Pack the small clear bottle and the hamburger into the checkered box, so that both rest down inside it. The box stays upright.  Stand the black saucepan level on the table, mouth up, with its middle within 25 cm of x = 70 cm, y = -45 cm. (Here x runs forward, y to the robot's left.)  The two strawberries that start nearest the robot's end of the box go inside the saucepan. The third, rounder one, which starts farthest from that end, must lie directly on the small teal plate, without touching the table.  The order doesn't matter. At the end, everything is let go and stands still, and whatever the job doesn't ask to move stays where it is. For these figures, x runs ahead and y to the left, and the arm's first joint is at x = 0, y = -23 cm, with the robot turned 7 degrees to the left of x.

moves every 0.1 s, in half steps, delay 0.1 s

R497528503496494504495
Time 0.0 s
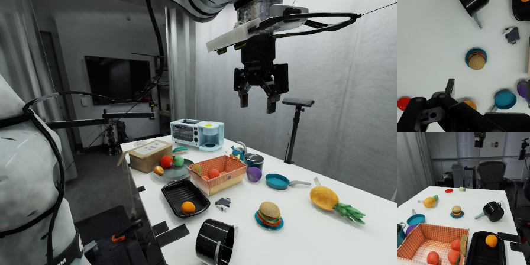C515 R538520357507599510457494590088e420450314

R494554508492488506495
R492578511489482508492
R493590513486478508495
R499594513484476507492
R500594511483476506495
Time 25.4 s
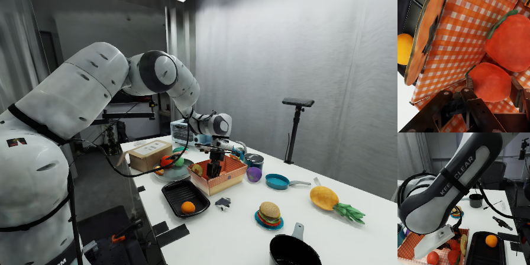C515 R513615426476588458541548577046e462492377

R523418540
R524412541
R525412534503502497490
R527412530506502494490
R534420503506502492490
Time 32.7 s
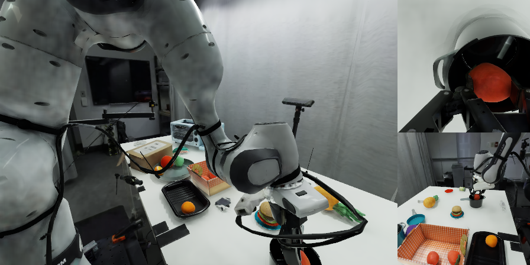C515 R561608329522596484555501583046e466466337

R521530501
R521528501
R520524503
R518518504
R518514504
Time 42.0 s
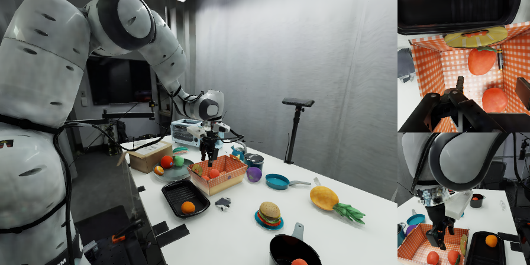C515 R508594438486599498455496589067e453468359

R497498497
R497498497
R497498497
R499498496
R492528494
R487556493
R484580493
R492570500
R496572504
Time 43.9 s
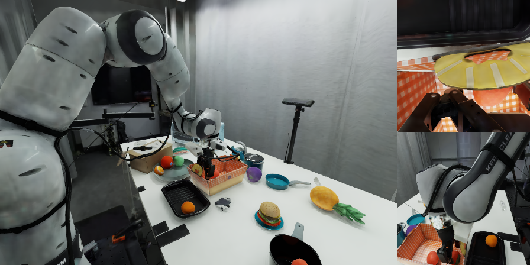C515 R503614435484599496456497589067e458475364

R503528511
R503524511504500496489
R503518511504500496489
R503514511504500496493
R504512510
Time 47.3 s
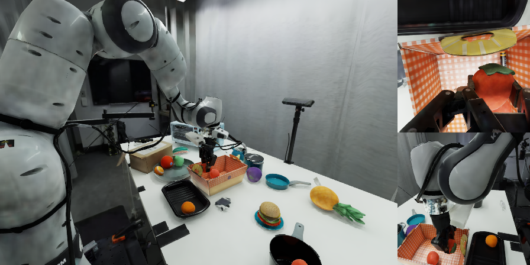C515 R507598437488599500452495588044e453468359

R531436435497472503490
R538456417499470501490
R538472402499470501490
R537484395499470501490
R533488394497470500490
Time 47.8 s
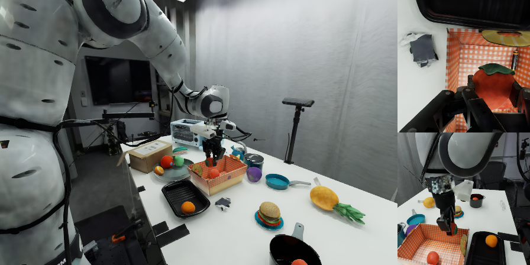C515 R515589426488599500437493577044e451463352

R533490397497470500490
R533490400499470499490
R534492401499470499490
R535494400499470499490
R537496401499470496490
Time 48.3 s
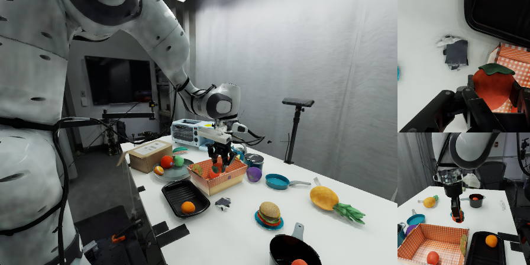C515 R522588410487599499424491565044e451461345

R538496402499468496490
R541498402499468496490
R542498404500468494490
R544500402500468494490
R544502402499468493490
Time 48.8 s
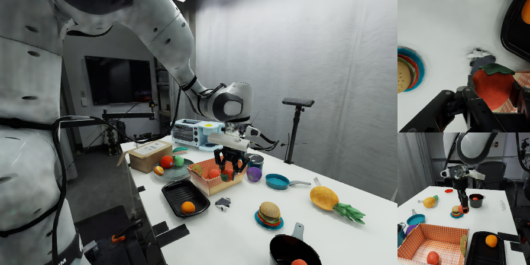C515 R529589393488599499414490549043e452459341

R542502404499468493490
R544502405499468493490
R542504407500468494490
R544504405500468494490
R544506405500468494490
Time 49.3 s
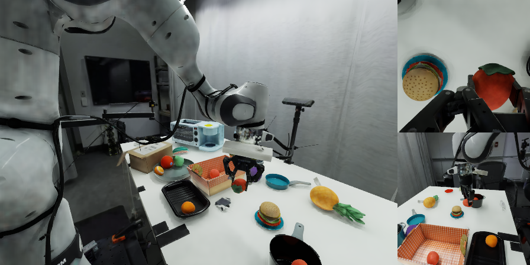C515 R537590377489599499406490532043e453459336

R544506405499470496490
R545508407499470496490
R547510408497468494490
R548514407497468494490
R548520407499466496490
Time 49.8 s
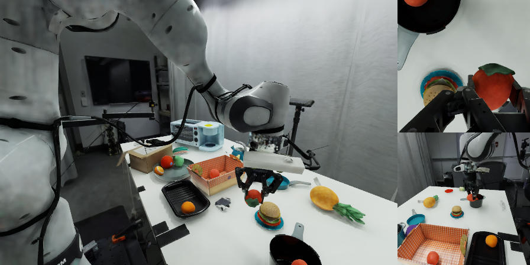C515 R544590361491600500401491514043e455459333

R538520431497476497490
R541522431497476497490
R545522429499474496490
R549522425499472496490
R544520439497478497490
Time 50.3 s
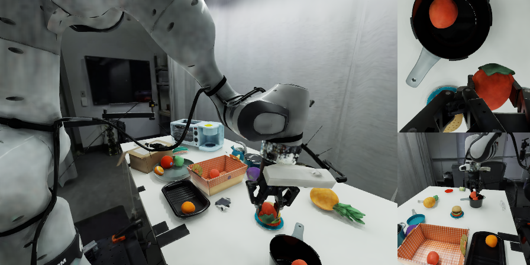C515 R549592348493600500400493498043e457460330

R542520446497482497490
R540518455497482497490
R538518459497484497490
R537516460499486499490
R533516465497488500490
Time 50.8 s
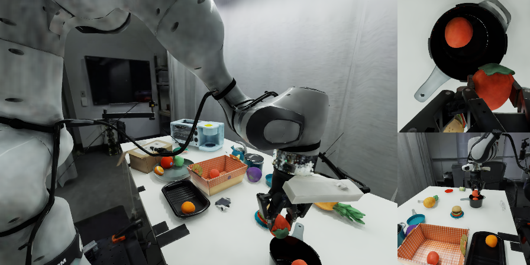C515 R553594340493600500401493488043e460461328

R531514469497490500490
R530514473497490500490
R527514476497492500490
R525514475497492500490
R524512476499492499490
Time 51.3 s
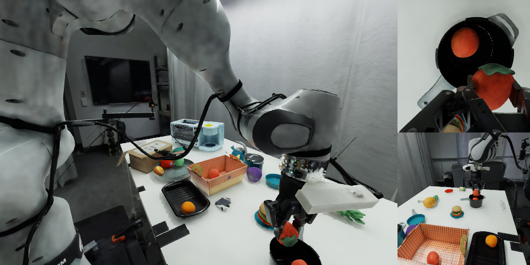C515 R555595336493600500402494483043e462462327

R523512480499494499490
R521510484
R518510490
R518510493
R518510493
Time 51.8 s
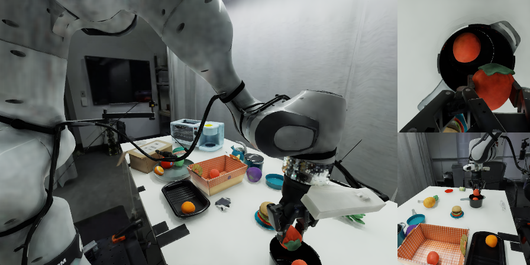C515 R556595335494600500402494481043e463462327

R516508493
R511506494
R506504497
hold
hold
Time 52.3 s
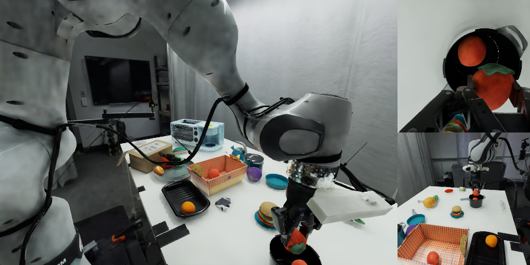C515 R558597334494600500402494481043e465463327

hold
R497496500
R497496500
R497496500
R497498500
R497496500
R497498500
R497496500
R496514501501510504490
R493530504504516510490
R493530504504514510490
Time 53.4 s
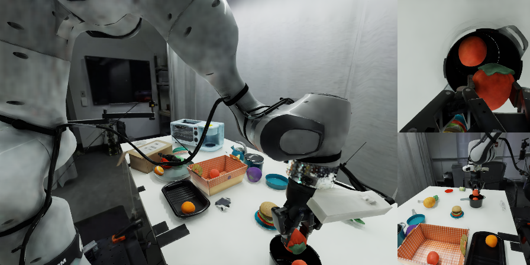C515 R558597334494600499402494483043e465464327

R493540507506510508490
R494542511507508507490
R497540514507506507490
R500536514507506504490
R504534513506506503490
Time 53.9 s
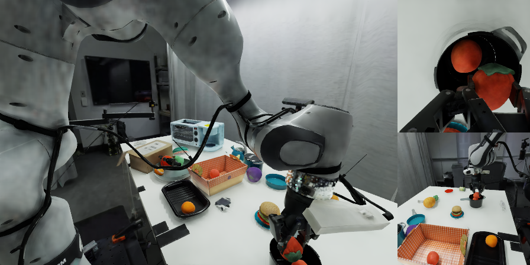C515 R556603333490599500402490486043e468466327

R507526513507504501490
R507524513506504500490
R507526513506504500490
R506528511506504500490
R503526511504504501490
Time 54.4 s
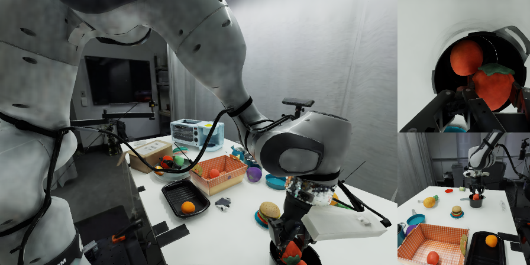C515 R556606333490599500401490486043e470467327

R503522511504504501490
R504516510506504500490
R506512511506504500490
R506512511506504500490
R506512511506504500514
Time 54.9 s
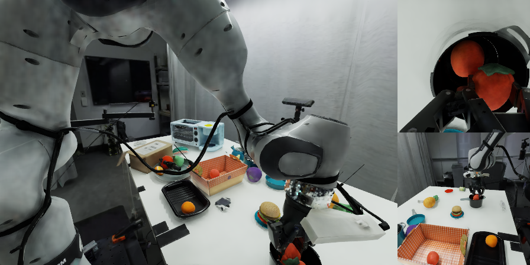C515 R556607334490599501401490487043e471468327

R506510508504502501512
R504508504503500500512
R504506501501498501506
hold
hold
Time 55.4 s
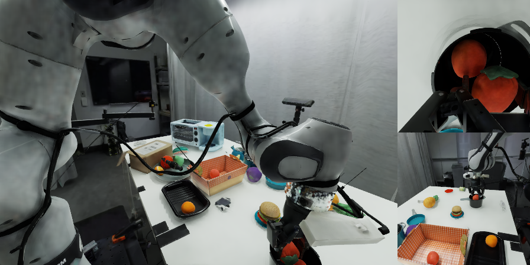C515 R557609335489599502401490489055e472469327

hold
R497496500
R496496499
R496496499
R496498499
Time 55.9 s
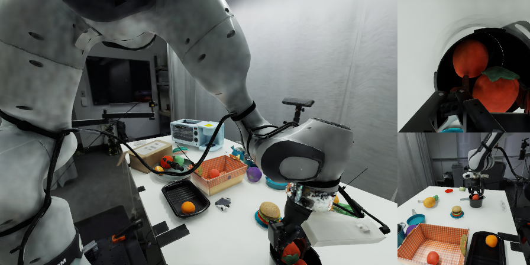C515 R557609335490599502401490487055e472469328

R496498499
R494498500
R494498500
R494498500
R496496501
R497496500
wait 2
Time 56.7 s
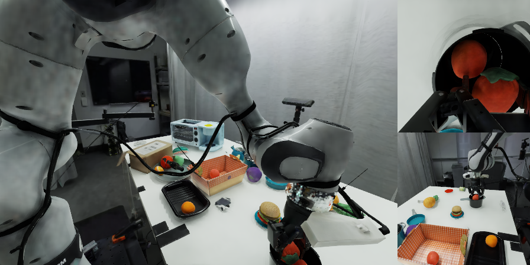C515 R557609335489599502401489487055e472469327

hold
hold
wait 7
R500500500500500500510
R504500501500500500510
R504498501500500500507
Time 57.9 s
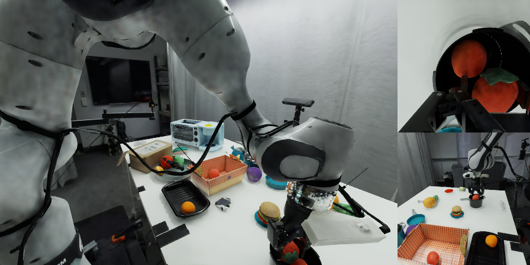C515 R557609335489599502401489487065e471469327

R506496500
R507466501
R510438501
R514422514499512499500
R516416527497524497500
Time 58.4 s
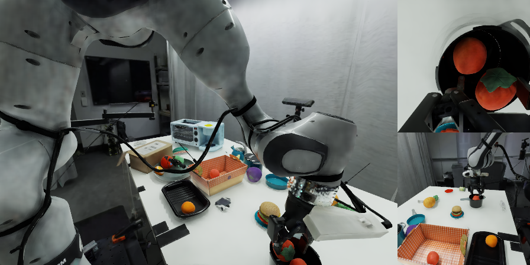C515 R558603336489599503401489488065e470467328

R513438547496540496500
R511460565493550496500
R510486578493556496508
R508502582494558497508
R513510581493560496509
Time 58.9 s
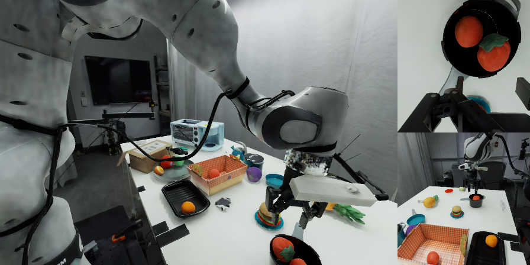C515 R559593347492600504401491515074e465464330

R518514578493562496500
R524518578493562493506
R530522578493562493500
R531526579493562490506
R534526579493562490500
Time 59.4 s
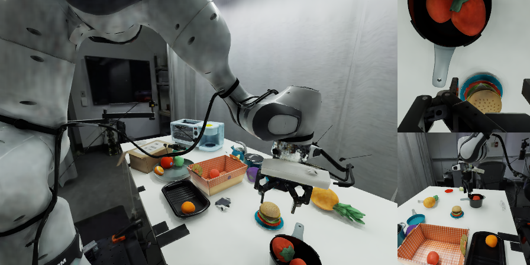C515 R559593361493600504413493549080e464465335

R533526575493558490507
R531524568494552492500
R531524557494544492500
R530522538496532493500
R530522530496526493500
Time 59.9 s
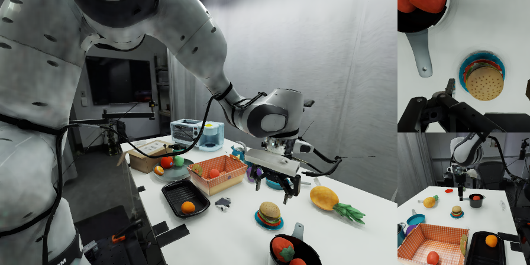C515 R560595373496600502430496572088e465467340

R530520527496524493500
R527520527496524493500
R525520528496522493500
R523520528496520493500
R523520528496520493500
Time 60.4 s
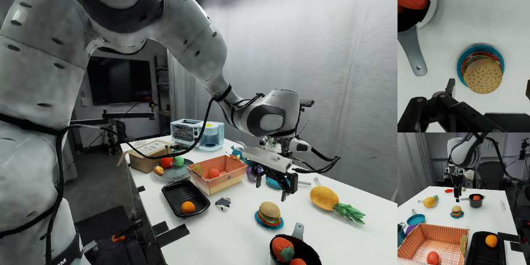C515 R561595377497600501439497579088e466468343

R524520527496518493500
R524518521496516493500
R523518514497512494500
R521518510497508494500
R521518507497506494500
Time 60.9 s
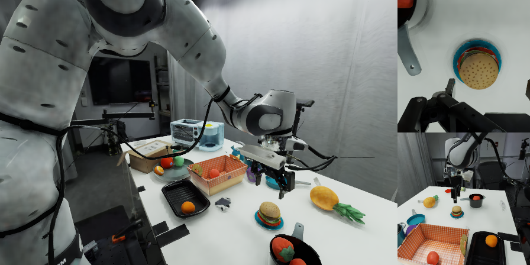C515 R561595380498600501444498583088e466469345

R518518507497506494500
R518518507497506494500
R516516507497504494500
R511512506
R508506503
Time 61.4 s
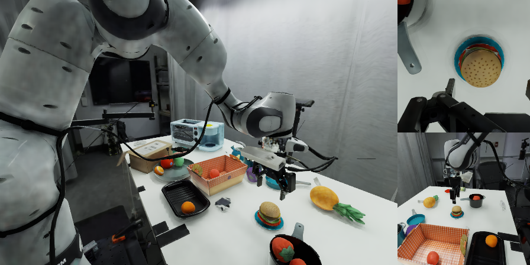C515 R563597381500600500446500584088e467470346

R504500499
R501496496
R500496494
R499496496
R497498497
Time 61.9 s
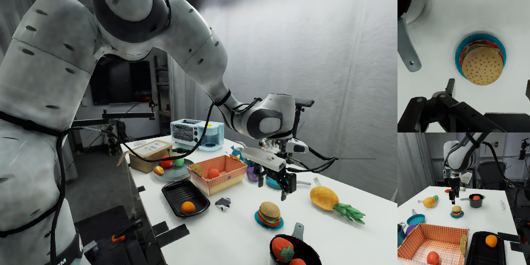C515 R564598381500600500446500584088e468471346

R496498499
R496498499
R496498499
R496498499
R496498499
R496528499
R496552499
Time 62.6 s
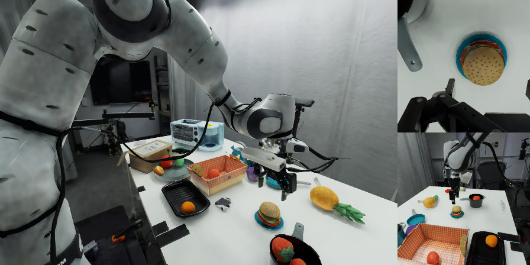C515 R564598380501600500446501584088e468472347

R496564499
R497572500
R500568503
R503560503
R503550503
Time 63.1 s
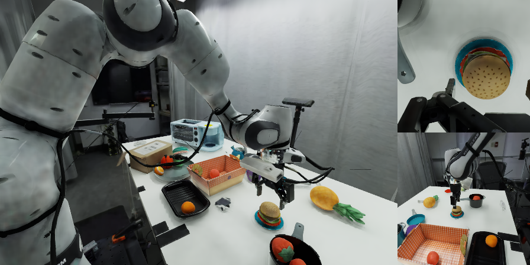C515 R563608380501600498445502584088e471475349

R504542504
R504534504
R506528506
R506526506506502503500
R506526506506502503500
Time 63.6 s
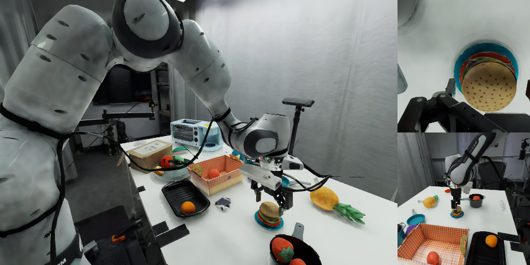C515 R563613379501600497445503584088e473477350

R507528507506502503500
R510526507506502503500
R510522507507502501500
R511516508507502501500
R508512508507502501500
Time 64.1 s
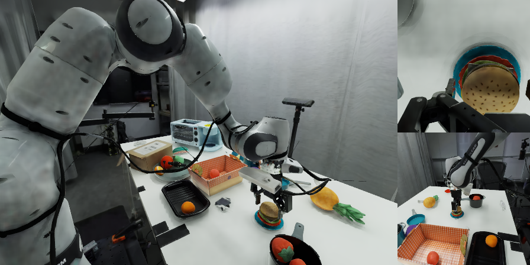C515 R563616379500600497445503584088e474478350

R508510508507502501500
R508510508507502501500
R507510507
R506508503
R503506503
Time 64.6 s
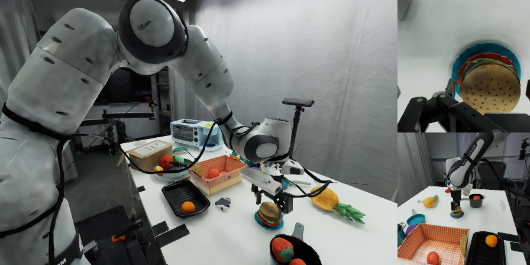C515 R564617380500600500447500585088e475479350

hold
R500500503500498500460
R499498501500498500460
R499498499500500500460
R499498499499500501460
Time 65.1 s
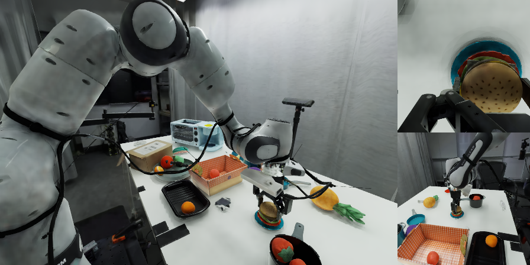C515 R564617381500600500446500584070e475480350

R497500497499500501460
R497500497499500501460
R497500497499500501460
R497500497
R497500497
R497500497
R497500497
R497500497
R497500497
R497500497
R497500497
R497500497
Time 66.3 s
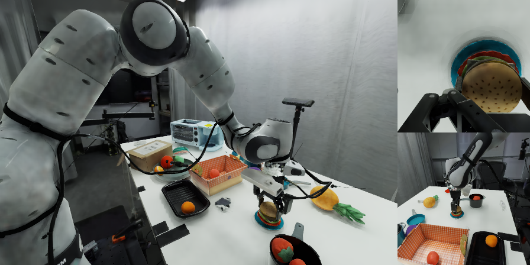C515 R564617380500600500446500584070e475480350

hold
hold
hold
R499482499
R496464499
R494436506
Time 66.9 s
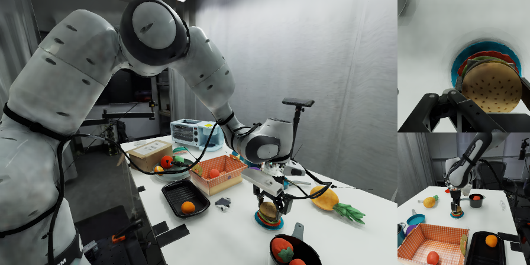C515 R564617380499600500446499584070e474479350

R494410514
R487400535
R479402549
R470422566
R466442576
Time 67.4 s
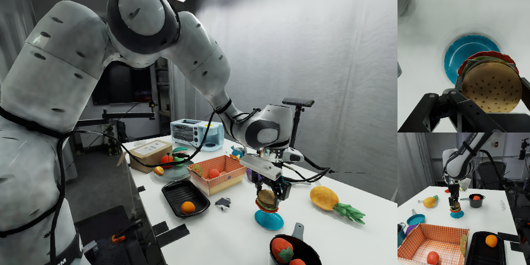C515 R562604387498600501444498583070e470475350

R465456581497504497490
R465460581496504496490
R469456579499504496490
R470452581499504496490
R472446579499506496490
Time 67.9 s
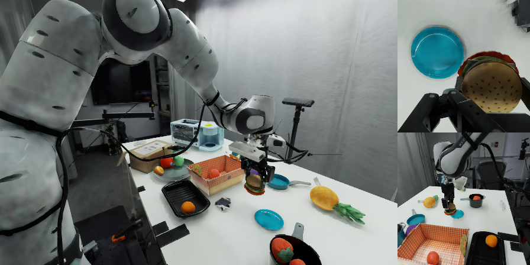C515 R554598402498600500444499583070e465472353

R472444579499506496490
R470442581499506496490
R470442581499504496490
R470446581
R472450582499504496490
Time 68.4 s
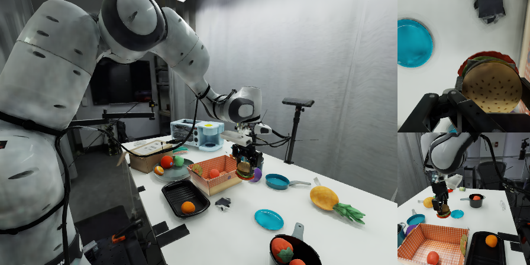C515 R548590418498600500444499583070e461472356

R472458585499504496490
R472464588499506496490
R482474564499506496490
R484486566499506496490
R486496571499506496490
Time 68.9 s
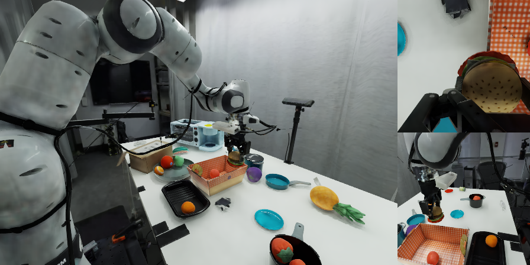C515 R541585432498600501444498583070e459472360

R484500578499504496490
R489502568499504496490
R492504562499504496490
R496506552499506496490
R499506547499506496490
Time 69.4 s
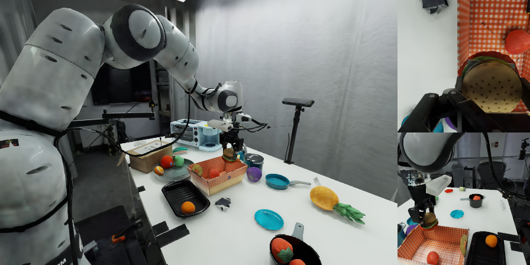C515 R537586443498600501444498583070e458475364

R500506542499506496490
R500504540499504496490
R501504535499504496490
R503502531499504496490
R501500530499504496490
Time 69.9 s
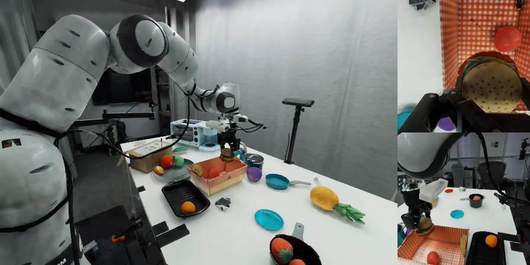C515 R535587448498600500444498583070e459478367

R503500528499506496490
R501500527499506496490
R503498523499506496490
R506498517499504496490
R506496514499504496490
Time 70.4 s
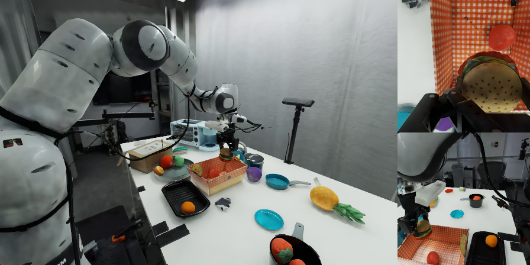C515 R534588451498600500444499583070e459479368

R506496511499504496490
R506494511499504496490
R506494511499504496490
R504496510
R503498506
